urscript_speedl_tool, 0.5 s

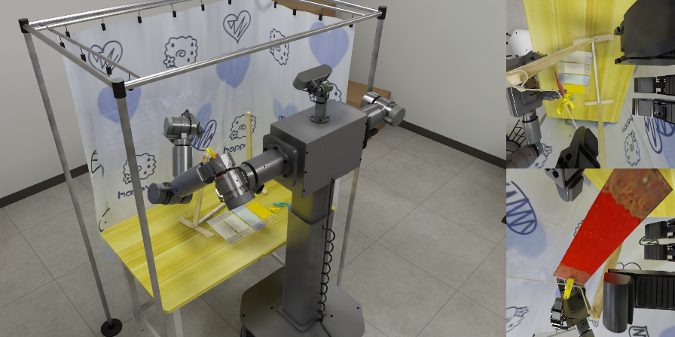R -106 1186 1613, -87 4 50, 49 21 85, 102, tips -59 -38 150, -92 -153 147, -67 -173 144, -6 -90 62. L -262 996 1690, 74 65 18, -65 63 43, 65, tips -58 75 134, -69 146 128, -48 173 130, -11 105 32. Camera 1458, 0 56 83, 100 0 0

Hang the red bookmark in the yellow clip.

speedl(in_tool([-0.011, -0.003, -0.020, 0.00, 0.00, 0.00]), a=5) # right
rq_move(39) # right
set_thumb([0.000, 0.000, 0.000]) # right
set_index([0.000, 0.000, 0.000]) # right
set_middle([0.000, 0.000, 0.000]) # right
set_ring([0.000, 0.000, 0.000]) # right
speedl(in_tool([-0.001, 0.001, -0.004, 0.00, -0.01, 0.00]), a=5) # left
rq_move(120) # left
set_thumb([0.000, 0.000, 0.000]) # left
set_index([0.000, 0.000, 0.000]) # left
set_middle([0.000, 0.000, 0.000]) # left
set_ring([0.000, 0.000, 0.000]) # left
